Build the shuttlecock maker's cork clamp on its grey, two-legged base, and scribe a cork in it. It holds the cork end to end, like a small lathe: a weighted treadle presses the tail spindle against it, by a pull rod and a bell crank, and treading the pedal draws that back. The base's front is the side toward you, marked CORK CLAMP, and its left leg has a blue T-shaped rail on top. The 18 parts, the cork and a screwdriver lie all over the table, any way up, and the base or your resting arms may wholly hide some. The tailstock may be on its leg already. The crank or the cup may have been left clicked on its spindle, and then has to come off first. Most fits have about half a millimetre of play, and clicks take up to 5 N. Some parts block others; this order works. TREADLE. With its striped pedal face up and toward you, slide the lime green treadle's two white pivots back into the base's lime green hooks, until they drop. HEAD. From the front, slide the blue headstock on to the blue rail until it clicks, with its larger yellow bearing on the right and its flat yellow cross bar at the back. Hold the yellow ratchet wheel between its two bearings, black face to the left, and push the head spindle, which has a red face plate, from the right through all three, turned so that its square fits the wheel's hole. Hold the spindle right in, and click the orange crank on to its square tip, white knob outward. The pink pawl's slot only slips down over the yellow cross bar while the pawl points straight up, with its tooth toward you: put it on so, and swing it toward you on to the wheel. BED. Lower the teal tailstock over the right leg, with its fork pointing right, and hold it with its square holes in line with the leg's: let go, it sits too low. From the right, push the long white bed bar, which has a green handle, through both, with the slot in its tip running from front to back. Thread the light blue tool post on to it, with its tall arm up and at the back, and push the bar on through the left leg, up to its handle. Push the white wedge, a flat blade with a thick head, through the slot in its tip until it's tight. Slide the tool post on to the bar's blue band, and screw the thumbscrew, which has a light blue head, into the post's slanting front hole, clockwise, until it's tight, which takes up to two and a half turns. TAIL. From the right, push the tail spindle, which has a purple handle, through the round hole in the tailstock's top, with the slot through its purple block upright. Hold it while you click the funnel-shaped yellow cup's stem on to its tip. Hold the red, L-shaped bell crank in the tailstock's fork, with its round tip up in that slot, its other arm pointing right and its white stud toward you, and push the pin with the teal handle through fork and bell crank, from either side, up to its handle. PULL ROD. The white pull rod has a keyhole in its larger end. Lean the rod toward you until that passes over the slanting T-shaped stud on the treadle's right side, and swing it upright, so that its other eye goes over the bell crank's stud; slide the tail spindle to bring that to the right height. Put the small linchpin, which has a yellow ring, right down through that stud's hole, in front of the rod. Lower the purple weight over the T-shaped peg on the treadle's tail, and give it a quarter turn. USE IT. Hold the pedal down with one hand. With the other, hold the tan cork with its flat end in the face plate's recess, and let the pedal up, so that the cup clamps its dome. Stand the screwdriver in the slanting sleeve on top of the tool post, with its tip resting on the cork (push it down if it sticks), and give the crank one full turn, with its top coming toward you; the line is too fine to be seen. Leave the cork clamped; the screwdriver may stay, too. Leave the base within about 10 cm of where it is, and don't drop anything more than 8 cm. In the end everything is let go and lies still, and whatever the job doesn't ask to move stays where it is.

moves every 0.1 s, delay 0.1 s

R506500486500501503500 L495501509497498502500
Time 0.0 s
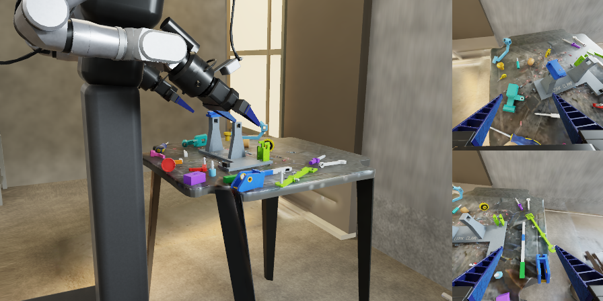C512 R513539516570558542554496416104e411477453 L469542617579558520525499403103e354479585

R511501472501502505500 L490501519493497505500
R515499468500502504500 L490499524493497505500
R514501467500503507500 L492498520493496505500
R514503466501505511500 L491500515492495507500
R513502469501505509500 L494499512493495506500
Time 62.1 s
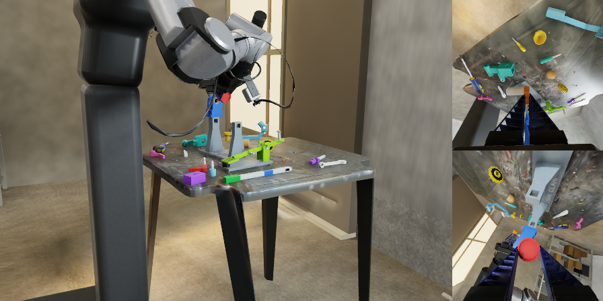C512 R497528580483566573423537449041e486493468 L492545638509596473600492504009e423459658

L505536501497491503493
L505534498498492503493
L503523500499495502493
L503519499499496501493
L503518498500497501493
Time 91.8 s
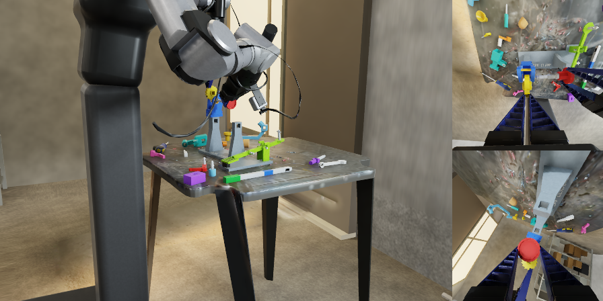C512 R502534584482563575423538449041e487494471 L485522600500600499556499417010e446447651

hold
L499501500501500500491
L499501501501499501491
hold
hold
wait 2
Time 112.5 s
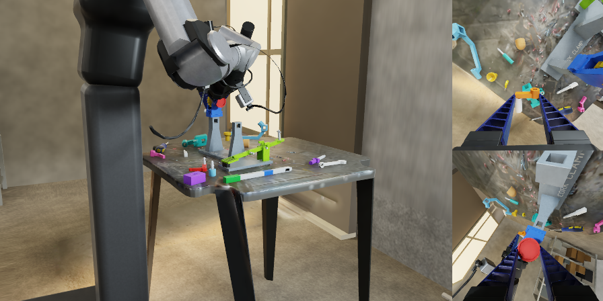C512 R493534596486565575424542450041e484498480 L486545631521597489462498407048e419448661

L490482492501518499490
L491482491501519498490
L492483491501518498490
L493484489501518498490
L497486486501518498490
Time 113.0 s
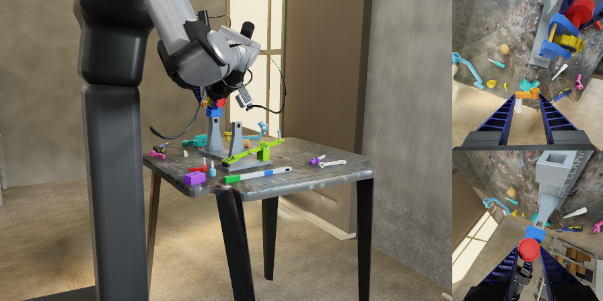C512 R493534596486565575424542450041e484498480 L481537627519597483434500425048e415442662

L500488484500518498490
L505492484500513498490
L507496487500507499490
L506498489500505499490
L504498493500503499490
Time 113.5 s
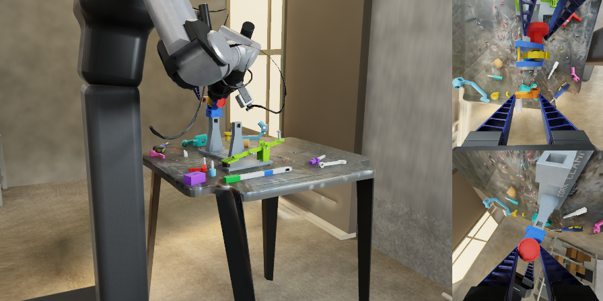C512 R493534596486565575424542450041e484498480 L481533620517596479418502442048e417442662

L504499494
L504499495
L504499495
L504500496e504507499
L504500496
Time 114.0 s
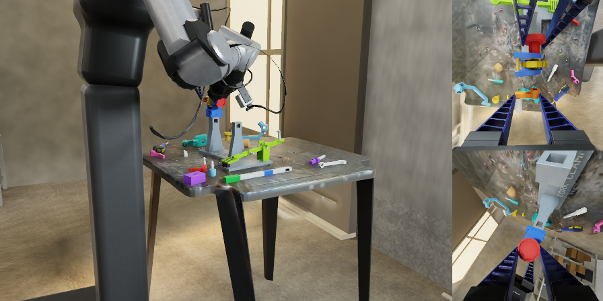C512 R493534596486565575424542450041e484498480 L483533617517596479417503444048e419443661

L503500496
L502500498
L502499499
hold
hold
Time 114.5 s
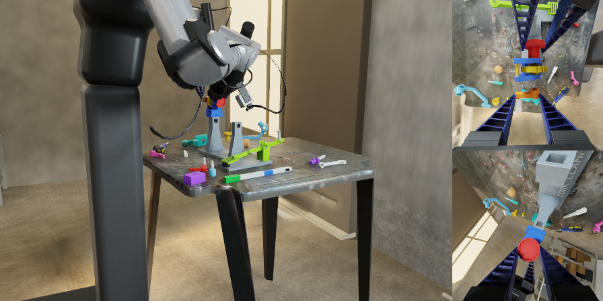C512 R493534596486565575424542450041e484498480 L484533615517596479417502444048e421445661

hold
hold
L501499501501500502490
L502499501502500504490
L502499500
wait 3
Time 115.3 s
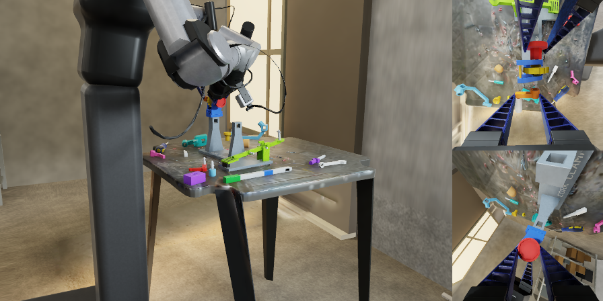C512 R493534596486565575424542450041e484498480 L485532616514597481417501444048e423446661

hold
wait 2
L501500498499499500490
L502500496
L502500497
L502500497
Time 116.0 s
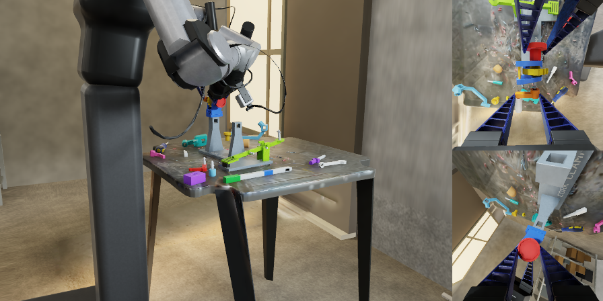C512 R493534596486565575424542450041e484498480 L485532615514597480418500443048e424446660

L503500497
L502500498
hold
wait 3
L502500498
L503500496
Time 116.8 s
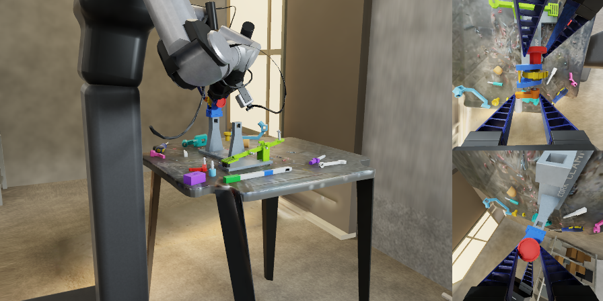C512 R493534596486565575424542450041e484498480 L486532613514597480418500443048e425447660

L503500495
L502500497
hold
hold
hold
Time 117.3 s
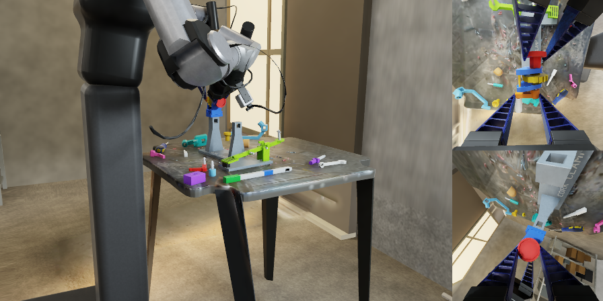C512 R493534596486565575424542450041e484498480 L487532612514597480418500443048e426447660

hold
L502500498
L503500496
L503499496
L504499494
L504499494
L504499494
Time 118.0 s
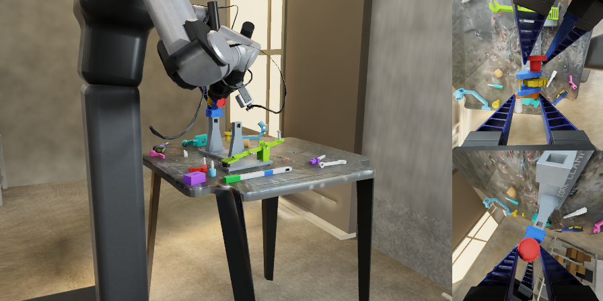C512 R493534596486565575424542450041e484498480 L488532611514597481418500443048e428448659

L503498495
L503498495
L503498495
L503498495
L503498495
L503498495
L503498495
L503498495
L503498495
L503498495
L503498495
L503498495
L503498495
L503498495
L502499497
L500499499
L499499501
hold
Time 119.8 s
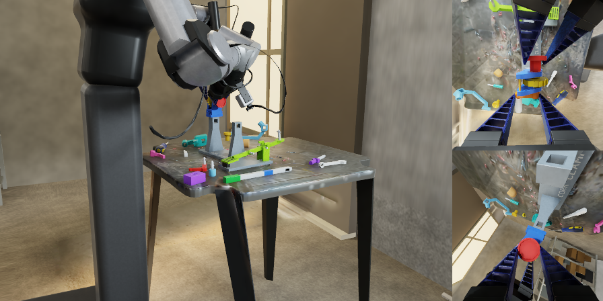C512 R493534596486565575424542450041e484498480 L488532611514597481418500443048e428448659

hold
hold
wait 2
R499500501500499500514 L500500499499500500514
R499500501500499500509 L500500499499500500509
R500500500500500500507 L501500500500500500507
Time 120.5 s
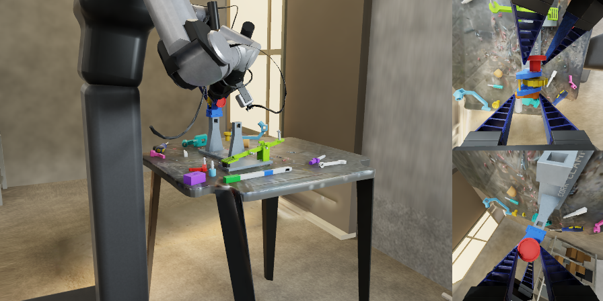C512 R492533596485564575424541450045e484498480 L488532611514597480418500443053e427448659

R504502498
R503502498
R502501499
R503495492 L498489502
R503489486 L496477505
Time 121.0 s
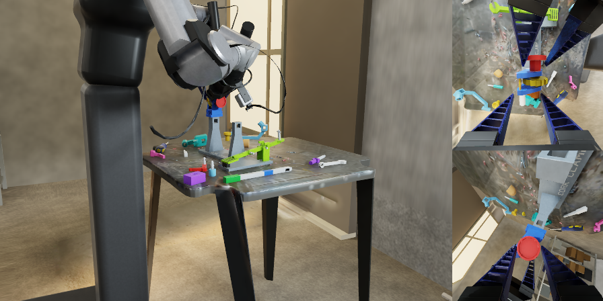C512 R493533596486564575424542450049e484498479 L488532611514597480418500443057e427448659

R503485483 L502472508500499500500
R503484482 L506474509
R508482486 L518483515499494500494
R513480491 L528491519498490500494
R516478494 L530495520498490501500
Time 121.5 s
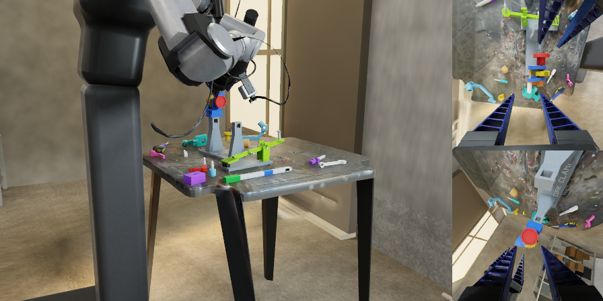C512 R496526588485564575424541450049e487495473 L492521616514597479421498439053e427443660

R518479498 L529504518498489501493
R520479502 L529513517497488501493
R522480504 L527517517497487502500
R515488502 L517510511499492501500
R506496500 L515514509499492501500e508515494
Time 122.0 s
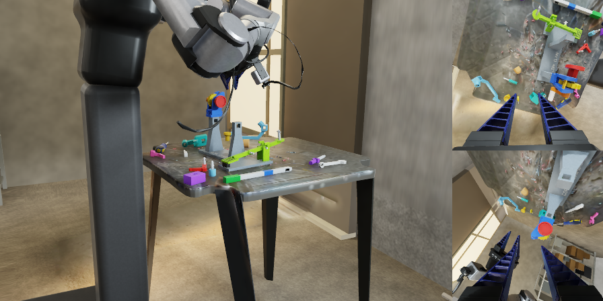C512 R505515588486564575424542450049e494491475 L506525625516596478435494425045e435448657

L519521511497489501500e511520492
Re497503502 L520527512496487502500
Re497503502 L519529512497487502500
L516531510497487502500
L514532510497486502500
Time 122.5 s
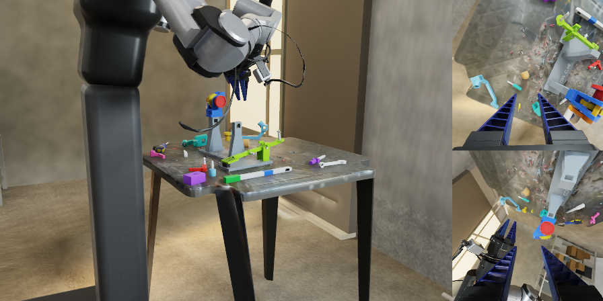C512 R505515588486564575424542450049e494491475 L516537629518596477451489414045e441456652

L509534507497487502500
L505537503497487502500
L503535502497488502500
L502523502498493502500
L497517499499495501500
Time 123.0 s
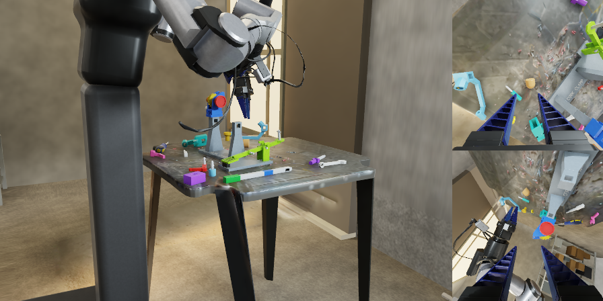C512 R505515588486564575424542450049e494491475 L520553631521595476471483406045e446465646

L494516495499495501500
L491517493499496501500
L494513495499496501500
L495510496499497501500
L496509497
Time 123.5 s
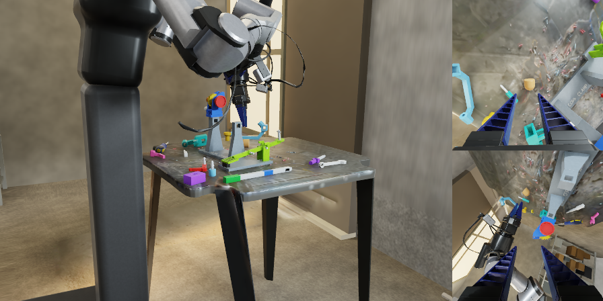C512 R505515588486564575424542450049e494491475 L518560630521595476479481404045e445468645

L496508497499499500500e496508498
L497506497499498500500
L498505497
L498505497500499500500
L498505497499499501500
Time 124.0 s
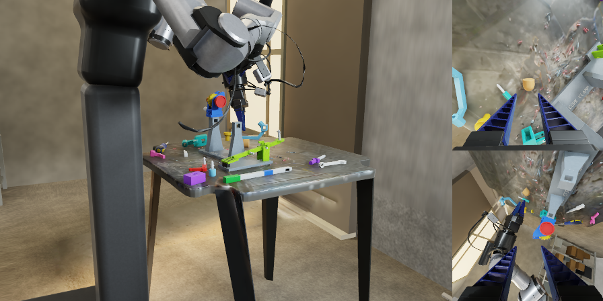C512 R505515588486564575424542450049e494491475 L516563629522595476482480404045e443471644

L498504498
L499502500
hold
hold
hold
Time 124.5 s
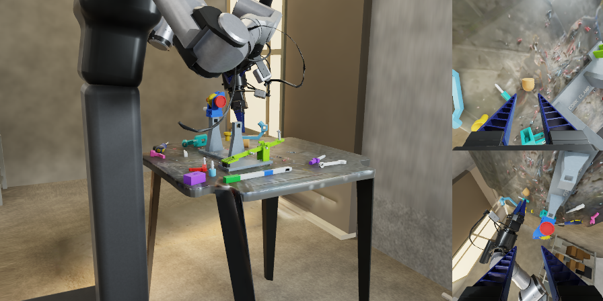C512 R505515588486564575424542450049e494491475 L516565628521595476482479404045e444471644

hold
hold
hold
hold
hold
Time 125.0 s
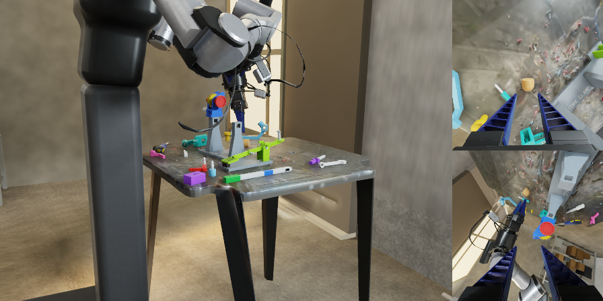C512 R505515588486564575424542450049e494491475 L516565628521595476482479404045e444471644

hold
hold
hold
hold
hold
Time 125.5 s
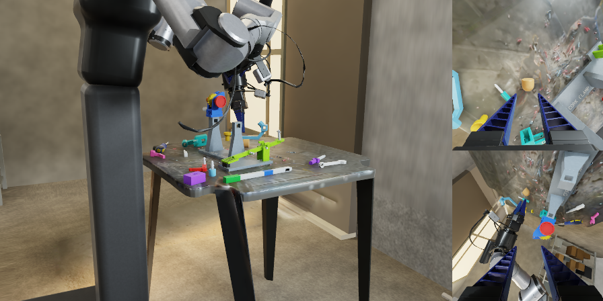C512 R505515588486564575424542450049e494491475 L516565628521595476482479404045e444471644

hold
hold
hold
hold
hold
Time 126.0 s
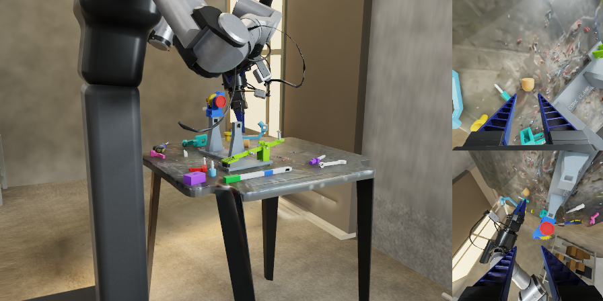C512 R505515588486564575424542450049e494491475 L516565628521595476482479404045e444471644

hold
hold
hold
hold
hold
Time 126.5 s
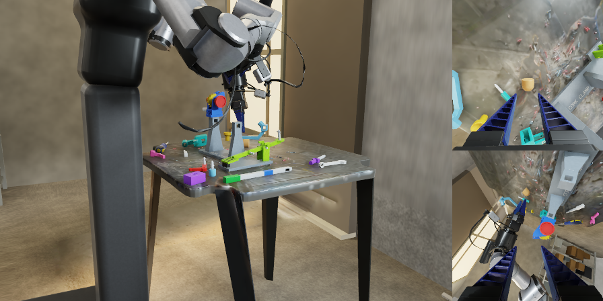C512 R505515588486564575424542450049e494491475 L516565628521595476482479404045e444471644

hold
hold
hold
hold
hold
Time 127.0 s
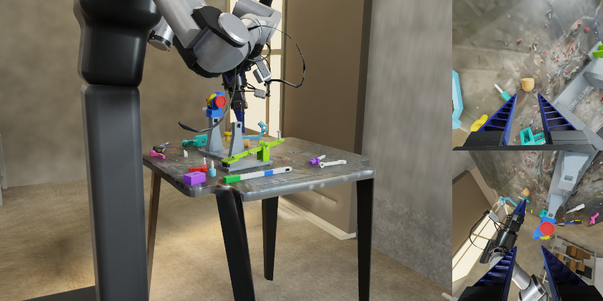C512 R505515588486564575424542450049e494491475 L516565628521595476482479404045e444471644

hold
hold
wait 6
L501507498
L502513496501500499500
L502516495
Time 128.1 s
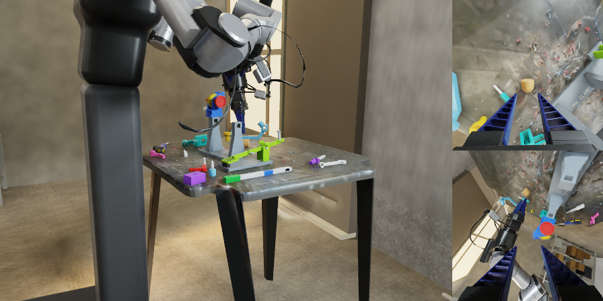C512 R505515588486564575424542450049e494491475 L516566627522595475482479404045e444472643

L502514497500501499500
L502511498
L501508500
L502507499
L502506499
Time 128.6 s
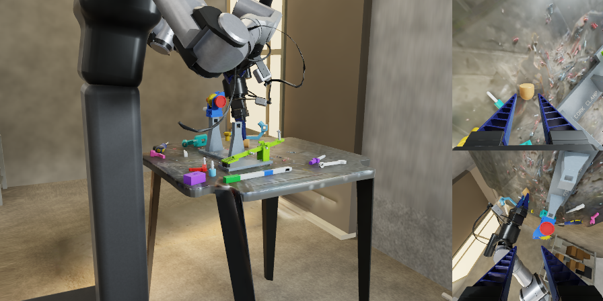C512 R505515588486564575424542450049e494491475 L517572626522594475481479404045e446475639

L502505499
L502503500
L502503500
L502504499
L502503499
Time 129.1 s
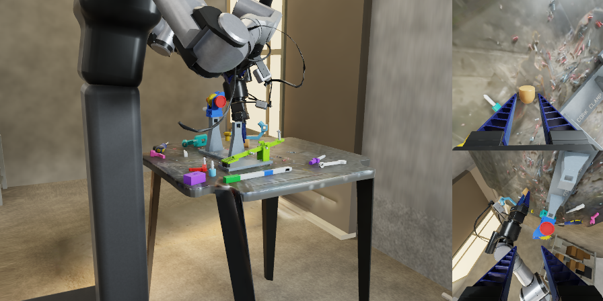C512 R505515588486564575424542450049e494491475 L518575625522594475481479404045e447476638

L501501500
hold
L502500501501500500460
L502500501501500500460
L501499501500500500470
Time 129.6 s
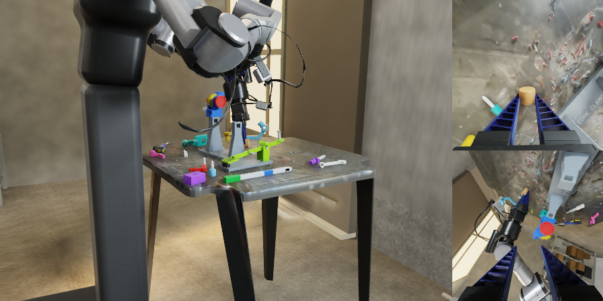C512 R505515588486564575424542450049e494491475 L518576625522594476481480404031e447477637

L500500501500500500470
L500500501500500500470
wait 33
L500489500
L500477500
L495471507499502499490
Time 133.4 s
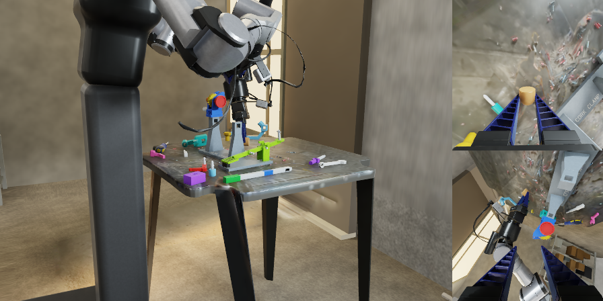C512 R505515588486564575424542450049e494491475 L518573625522594475482479404031e446475639

L489470512497504498490
L479476516496503498490
L473483514496502497490
L469486513496502496490
L481491508497501497490
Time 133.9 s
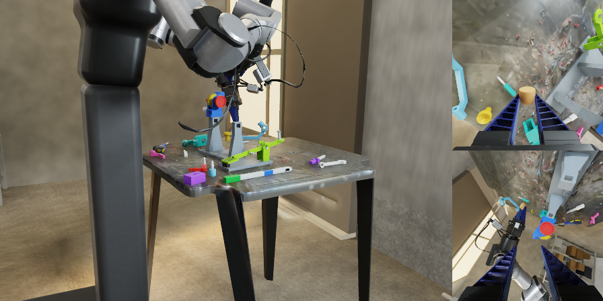C512 R505515588486564575424542450049e494491475 L509560632525592469477475406031e434469650

L479493505497501497490
L472490504496501496490
L464490508497500496490
L478493502498501497490
L477495499497501497490e472497503
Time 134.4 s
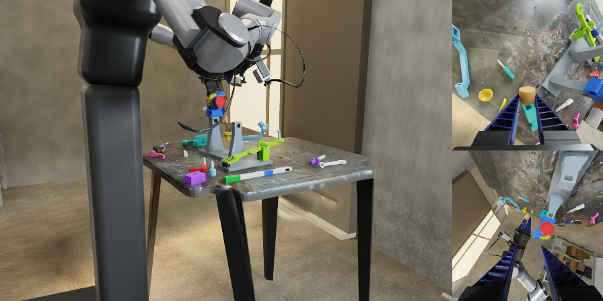C512 R505515588486564575424542450049e494491475 L496555635530588464473471408031e417464657

L471492497496501495490e464494503
L462493498497501496490
L476496497498501498490
L478498492498501498490
L473496487498502496490
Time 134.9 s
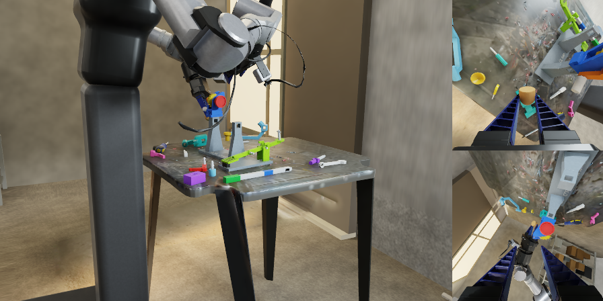C512 R505515588486564575424542450049e494491475 L484551634535584458470468410031e403460658

L464497485497503497490
L477498489498502499490
L479500488499501499490
L475499482499503497490
L466501477498503498490
